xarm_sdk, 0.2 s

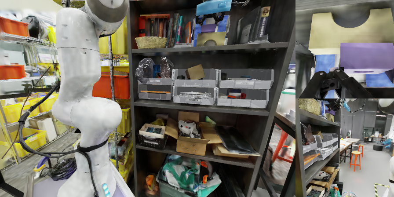R 689 -73 872, 71 31 -63, -39 92 0, 67. Camera -95 -414 672, 64 71 -28, 74 -67 -1
arm.set_servo_cartesian([689.4, -72.9, 872.0, 179.7, 50.9, -157.0])
arm.set_gripper_position(646)

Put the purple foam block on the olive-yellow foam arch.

arm.set_servo_cartesian([689.4, -72.9, 872.0, 179.5, 50.9, -157.1])
arm.set_gripper_position(850)
